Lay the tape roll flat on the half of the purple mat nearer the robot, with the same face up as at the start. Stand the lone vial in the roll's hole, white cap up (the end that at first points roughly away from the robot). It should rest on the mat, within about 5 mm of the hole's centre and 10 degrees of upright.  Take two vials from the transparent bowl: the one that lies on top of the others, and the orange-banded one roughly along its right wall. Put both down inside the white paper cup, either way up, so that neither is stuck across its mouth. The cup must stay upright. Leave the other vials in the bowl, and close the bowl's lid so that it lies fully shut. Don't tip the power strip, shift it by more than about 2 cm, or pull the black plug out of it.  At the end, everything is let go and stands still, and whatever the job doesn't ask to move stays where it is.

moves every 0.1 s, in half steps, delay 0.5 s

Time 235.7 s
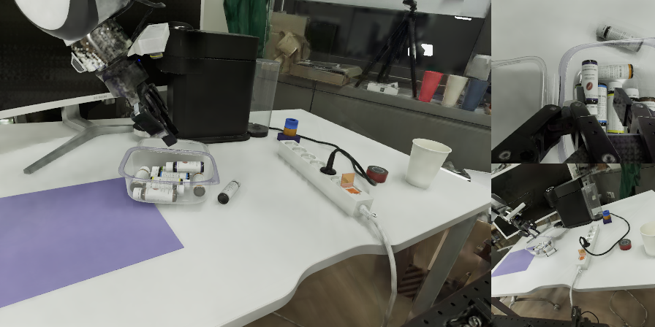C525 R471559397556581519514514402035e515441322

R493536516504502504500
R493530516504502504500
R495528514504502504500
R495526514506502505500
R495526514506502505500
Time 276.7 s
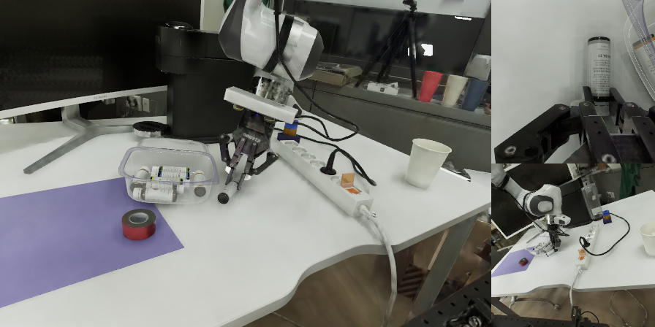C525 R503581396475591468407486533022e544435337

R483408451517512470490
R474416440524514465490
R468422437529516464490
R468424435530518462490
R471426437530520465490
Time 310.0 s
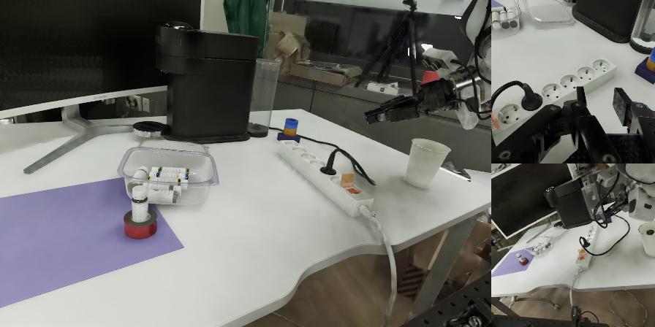C525 R577545432415549518522501598035e581438342

R420516488504486490500
R420514488504486490500
R420512491504486490500
R420510491504486490500
R421508494505488491500
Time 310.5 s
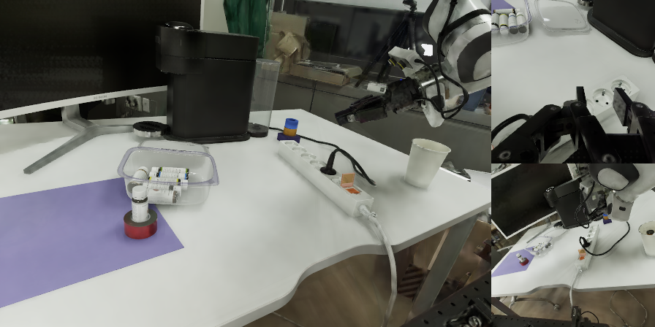C525 R559548431415551512515501599035e575436341

R421506494503488491500
R421506494503488491500
R421508497503488491500
R421510497501490493500
R422518498501490493500
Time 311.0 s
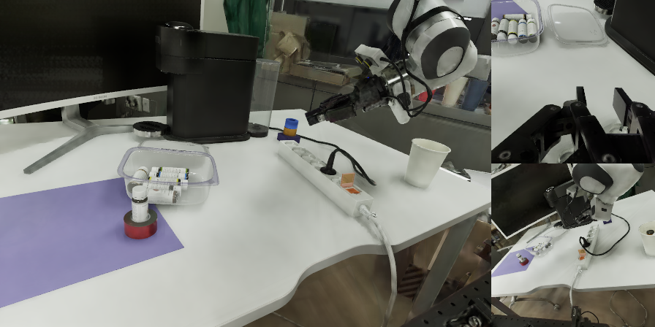C525 R541549429415552505506501600035e568434341

R422524501501490493500
R427538505503490494500
R428550509503490494500
R435566513503492494500
R438578519503492494500
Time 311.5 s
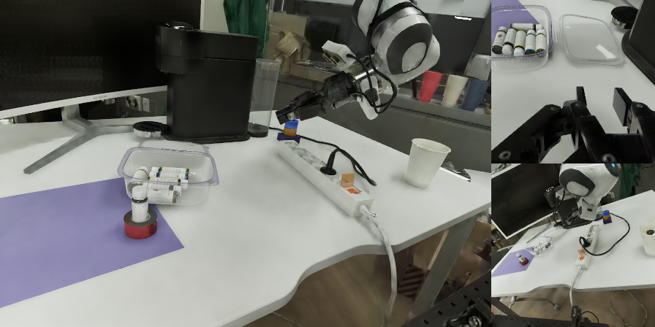C525 R523550427416553498498500600035e561434340

R444588522501494496500
R448590526503494497500
R466572528
R474568531
R480562530506500500500e501556528
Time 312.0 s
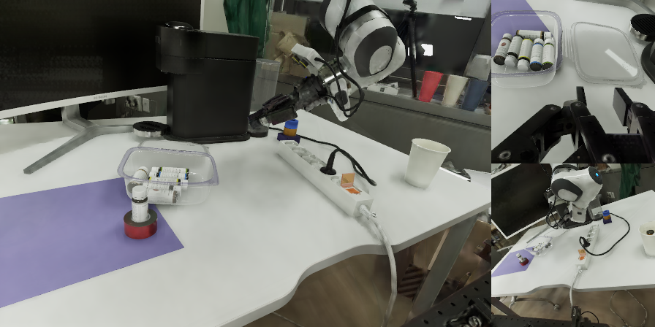C525 R508555423417555492491501600035e556437341

R484560529507500498500e504554525
R485554527506498500500
R490548526506498500500
R495542526507498501500
R498538526508498500500
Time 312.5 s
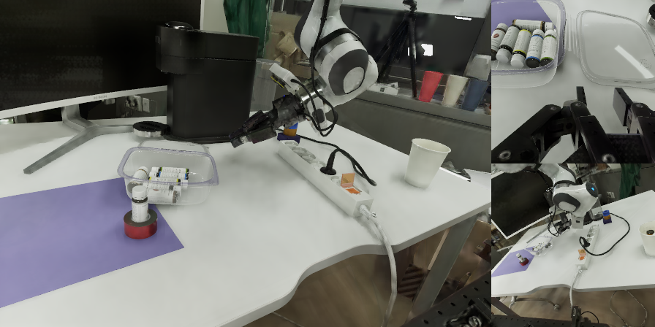C525 R499567422418555488487503599035e552445346

R498536526508498500500
R499534524508498500500
R498534523508498500500
R498534523508498500500
R501528523508498500500
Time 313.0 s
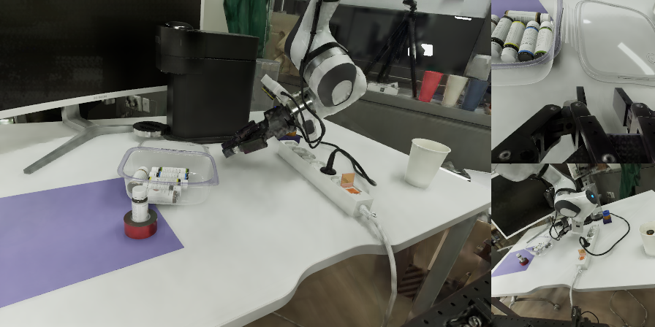C525 R495573423418555487487504599035e551450348

R504524523508498500500
R505520521508498500500
R505518521508500500500
R505516521508500500500
R505516521508500500500
